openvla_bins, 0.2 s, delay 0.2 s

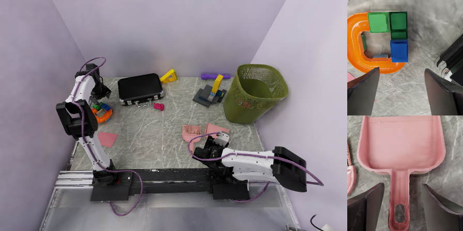R 236 163 852, 35 -46 82, 92 34 -20, 56. L -436 -94 906, -36 25 90, 60 -68 43, 66. Camera 858, 2 -52 -86

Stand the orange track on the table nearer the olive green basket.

128 129 128 128 128 128 163 128 128 128 128 128 128 191
